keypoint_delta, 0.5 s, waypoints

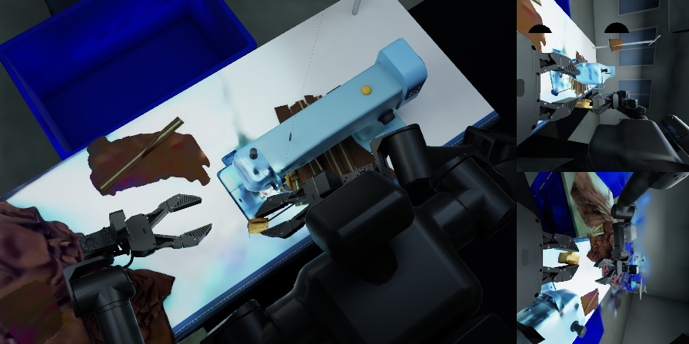R 14 1350 348, -83 48 -28, -30 2 95, 35. L -121 1360 372, 91 15 38, 39 0 -92, 58. Camera 1531, 0 95 33, 100 0 0

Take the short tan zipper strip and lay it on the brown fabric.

R486472505494495511499492492 L532516461503466489515466484
